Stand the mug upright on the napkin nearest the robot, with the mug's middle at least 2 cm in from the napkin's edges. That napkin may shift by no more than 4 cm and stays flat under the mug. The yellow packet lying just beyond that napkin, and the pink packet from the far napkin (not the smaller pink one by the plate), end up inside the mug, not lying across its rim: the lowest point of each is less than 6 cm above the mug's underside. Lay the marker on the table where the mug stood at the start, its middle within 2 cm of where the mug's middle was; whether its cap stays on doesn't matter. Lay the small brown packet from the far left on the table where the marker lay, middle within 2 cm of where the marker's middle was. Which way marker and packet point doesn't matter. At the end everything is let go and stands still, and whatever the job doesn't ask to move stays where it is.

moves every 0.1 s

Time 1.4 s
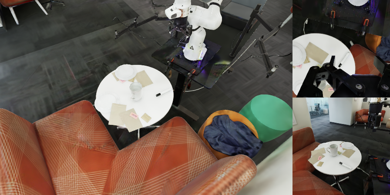C556 R554664473507600505588496453084e629587559

R494505495500500500461
R488509490500500500461
R478517482499500501463
R470522477500500501472
R467524476500499500481
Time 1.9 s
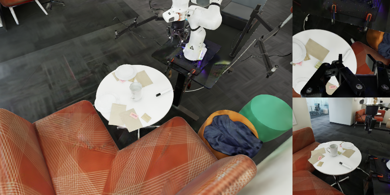C556 R549668468506600503588497452050e625583554

R464525475501499500490
R462526474
R461526473500498501500
R469520480
R469520480
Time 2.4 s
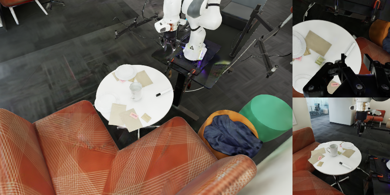C556 R538677459505600503588497452045e613576540

R467520479
R464522476
R471519481
R470521479500498501500
R468522477
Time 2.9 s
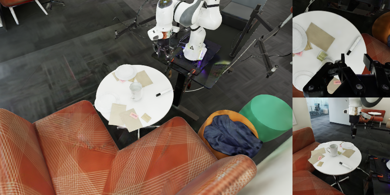C556 R528684451504600503588498452045e603573529

R465524474
R472519479
R471521478
R470522475499499501500
R467524472
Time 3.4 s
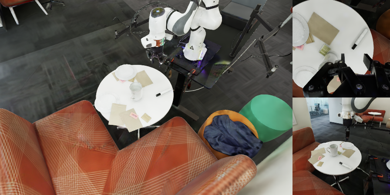C556 R517692444502600503588499453045e593573517

R474520478
R472522477
R470523475499498500500
R466525472
R473521478
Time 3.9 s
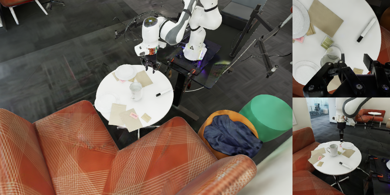C556 R508699435501600502588500453045e584576505

R472522478499499500500
R473521478
R473519479
R475518481498499500500
R479515485
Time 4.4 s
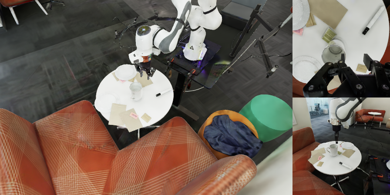C556 R499706428501600502588500453045e576580496

R482513488
R485511491
R486509493
R488508494
R489507495
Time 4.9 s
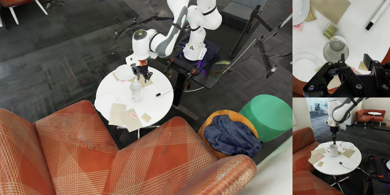C556 R495709425501600501588500453045e572583492

R489507495499499500500
R490507495
R492506496
R494505498
R496504499
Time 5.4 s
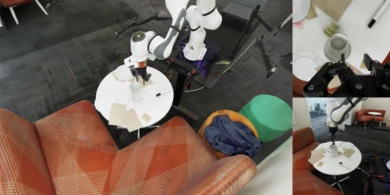C556 R493710423500600502588500453045e571585490

R497503500
R497502501
R497502501
R498501501
hold
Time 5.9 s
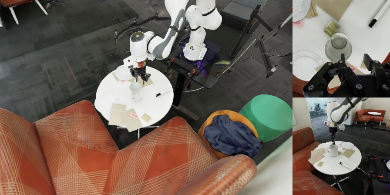C556 R492711423501600501589500454045e570585490

hold
hold
hold
R501512498
R501525496
R502536496
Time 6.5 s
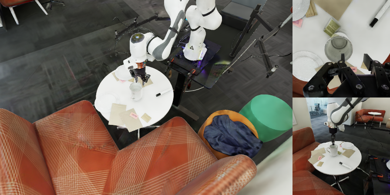C556 R492713423500600500589500454045e569586489

R503541497
R503537498
R503531498
R503523499
R503517499
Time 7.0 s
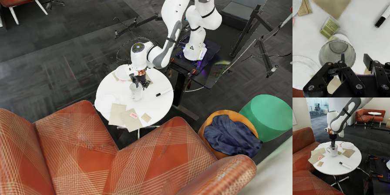C556 R492727422500600501589500454045e565591483

R502513499
R502510499
R502509499
R502509499
R502507499
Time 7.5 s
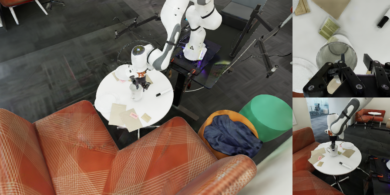C556 R492731422500600501589500454045e563593481

R502507499
R502507499
R502505499
R502503499
R502501499499499500460
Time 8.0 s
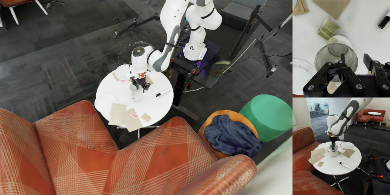C556 R492733422500600501589500454043e563594481

R502500498499499500460
R502500499499500500460
R502500500500500500467
R502500501500500500476
R502500501500500500485
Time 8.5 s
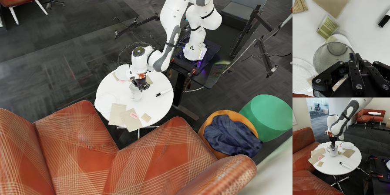C556 R492733422500600500589500455007e562594481

R501500502500500500494
R502500502500500500494
R502500502500500500494
R502500502
R502500502
R502500502
R502500502
R502500502
R502500502
R502500502
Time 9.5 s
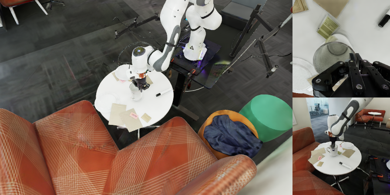C556 R492733422500600500589500455006e563594481

R502500502
R502500502
R502500502
R501500501
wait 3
R501490501501502499494
R501480501501504499494
R502467511501511499494
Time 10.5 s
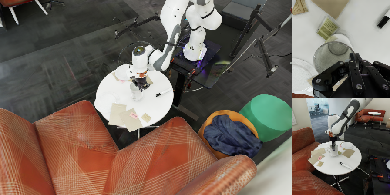C556 R493733422500600500589500454006e563593481

R503455520500518500494
R502457532500522501494
R502461540500523502494
R503470538500520502494
R505478539499520502494
